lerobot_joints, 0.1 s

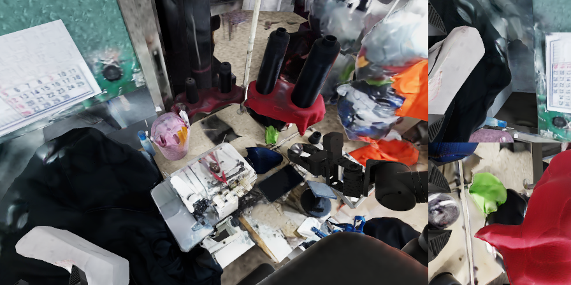R joints 114 -72 -61 -134 -75 -18 -33, 349 -428 28, 83 -10 -54, -12 -99 0, 48. L joints 25 11 49 -161 29 62 -35, 365 327 190, 92 -27 -29, -28 -96 -1, 94. Camera 165 53 699, 47 -30 -83, -53 -85 0
{"right_j1.pos": 113.7, "right_j2.pos": -71.9, "right_j3.pos": -61.1, "right_j4.pos": -134.2, "right_j5.pos": -75.2, "right_j6.pos": -17.7, "right_j7.pos": -32.7, "right_grip.pos": 51, "left_j1.pos": 25.2, "left_j2.pos": 10.8, "left_j3.pos": 48.5, "left_j4.pos": -160.9, "left_j5.pos": 29.4, "left_j6.pos": 61.9, "left_j7.pos": -34.9, "left_grip.pos": 100}

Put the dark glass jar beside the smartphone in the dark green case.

{"right_j1.pos": 113.8, "right_j2.pos": -72.6, "right_j3.pos": -60.2, "right_j4.pos": -133.4, "right_j5.pos": -74.8, "right_j6.pos": -18.7, "right_j7.pos": -32.8, "right_grip.pos": 72, "left_j1.pos": 25.2, "left_j2.pos": 10.8, "left_j3.pos": 48.5, "left_j4.pos": -160.9, "left_j5.pos": 29.4, "left_j6.pos": 61.9, "left_j7.pos": -34.9, "left_grip.pos": 100}
